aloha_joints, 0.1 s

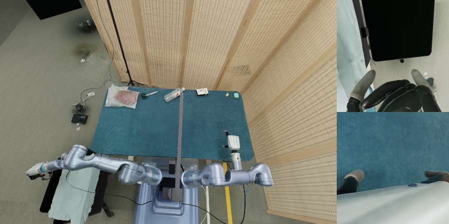R joints 4 -66 -1 -97 -86 90 -11, 306 -393 185, 43 38 -82, 89 -3 45, 100, tips -5 72 141, -10 160 142, -27 84 109, -35 83 78, -49 87 64. L joints -15 -35 17 -76 158 -24 -134, -46 816 246, 0 6 -100, 5 100 6, 56, tips 25 83 127, 44 131 145, 49 71 98, 49 79 70, 60 81 55. Camera -84 29 1343, 45 2 -89, 7 -100 1
[-0.257, -0.611, 0.301, -1.332, 2.755, -0.411, -2.333, 0.57, 0.025, 0.083, 0.127, 0.044, 0.131, 0.145, 0.049, 0.071, 0.098, 0.049, 0.079, 0.070, 0.060, 0.081, 0.055, 0.078, -1.144, -0.025, -1.696, -1.510, 1.573, -0.185, 1.00, -0.005, 0.072, 0.141, -0.010, 0.160, 0.142, -0.027, 0.084, 0.109, -0.035, 0.083, 0.078, -0.049, 0.087, 0.064]

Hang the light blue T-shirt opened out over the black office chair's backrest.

[-0.269, -0.456, 0.268, -1.467, 2.806, -0.482, -2.331, 0.72, 0.026, 0.082, 0.128, 0.044, 0.134, 0.145, 0.049, 0.071, 0.098, 0.049, 0.079, 0.070, 0.060, 0.081, 0.055, 0.078, -1.144, -0.025, -1.696, -1.510, 1.573, -0.185, 1.00, -0.005, 0.072, 0.141, -0.010, 0.160, 0.142, -0.027, 0.084, 0.109, -0.035, 0.083, 0.078, -0.049, 0.087, 0.064]
